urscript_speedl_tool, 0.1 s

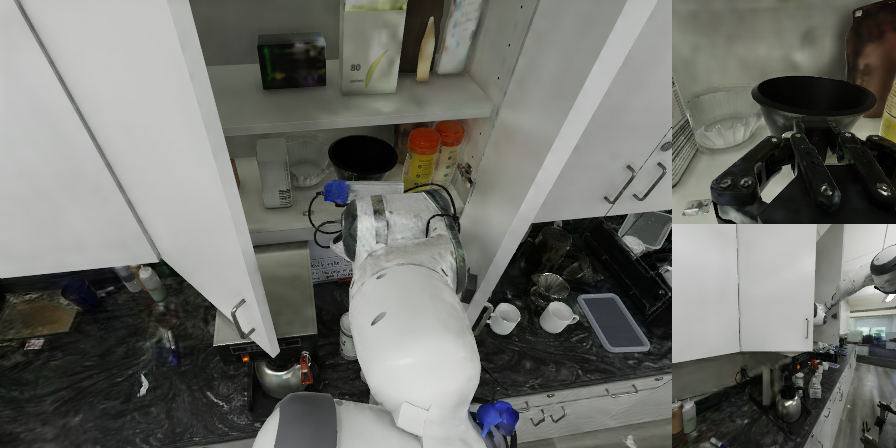R 63 557 687, -4 11 99, 100 4 3, 27. Camera 1166, 0 72 70, 100 0 0

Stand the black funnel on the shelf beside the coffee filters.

speedl(in_tool([0.005, 0.002, 0.000, 0.00, 0.00, 0.00]), a=5)
rq_move(241)
